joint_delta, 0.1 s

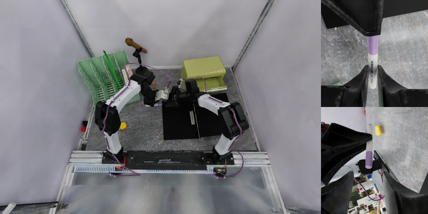R joints 25 101 63 0 -51 60, 310 8 162, 13 92 -38, -8 -37 -92, 46. L joints -28 107 96 -69 25 67, 311 87 139, -7 -45 -89, -99 14 0, 11. Camera -165 7 948, 49 3 -87, 1 -100 -3

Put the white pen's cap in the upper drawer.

R536539515556528539501 L500500500500500500489
